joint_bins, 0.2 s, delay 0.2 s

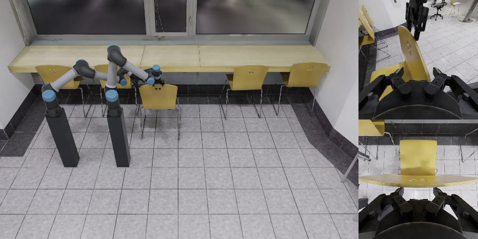R joints -253 -77 121 -139 -73 -72, 346 -716 92, 30 0 -95, 0 -100 0, 85. L joints -244 -26 55 -157 -125 41, 398 -540 80, -29 -71 -64, -90 43 -7, 85. Camera -2283 -935 1819, 77 0 -64, 0 -100 0

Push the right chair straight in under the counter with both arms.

128 128 128 129 128 127 255 129 130 124 131 127 129 255
